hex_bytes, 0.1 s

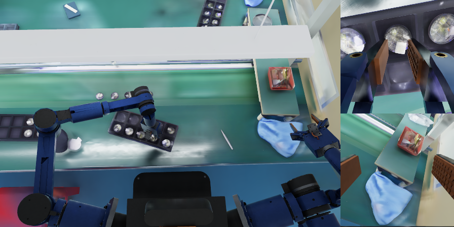R 519 937 351, -5 60 80, 88 -35 32, 75. L -81 1233 383, 1 100 0, -90 0 44, 23. Camera 1295, 0 93 38, 100 0 0

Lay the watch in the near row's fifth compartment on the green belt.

8008008008008008000007FB7FF7FB8117F280EACD
